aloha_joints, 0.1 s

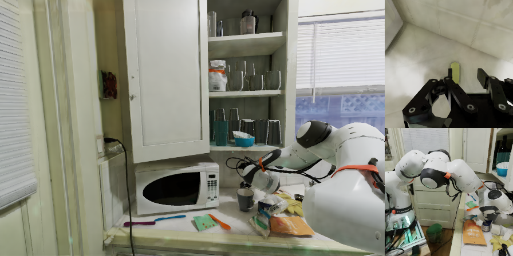R joints -64 63 37 -93 -6 188 139, 708 -431 59, 73 -12 -67, -17 -99 0, 51. Camera -74 448 563, 85 -52 -9, -53 -85 -2
[-1.117, 1.100, 0.653, -1.615, -0.102, 3.282, 2.424, 0.58]

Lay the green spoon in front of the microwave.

[-1.074, 1.068, 0.598, -1.626, -0.082, 3.248, 2.445, 0.45]
